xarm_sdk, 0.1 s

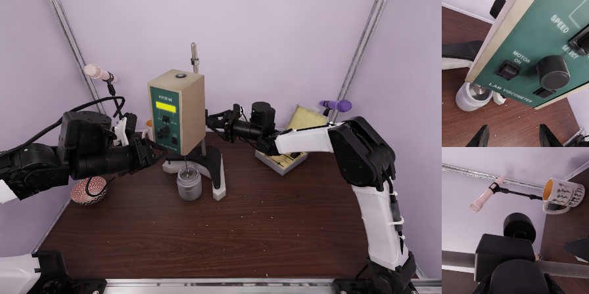R 458 25 242, 42 91 -4, 20 -13 -97, 47. L 239 162 285, 68 -57 -46, -25 -77 59, 46. Camera -166 -3 641, 77 0 -63, 0 -100 0
right.set_servo_cartesian([458.4, 25.0, 241.8, -92.3, -13.7, -24.3])
right.set_gripper_position(420)
left.set_servo_cartesian([238.7, 161.7, 285.5, 127.5, -41.5, 23.0])
left.set_gripper_position(420)

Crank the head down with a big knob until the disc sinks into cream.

right.set_servo_cartesian([459.1, 25.7, 240.2, -91.7, -31.3, -24.5])
right.set_gripper_position(382)
left.set_servo_cartesian([238.6, 161.8, 285.5, 127.7, -41.7, 22.9])
left.set_gripper_position(413)
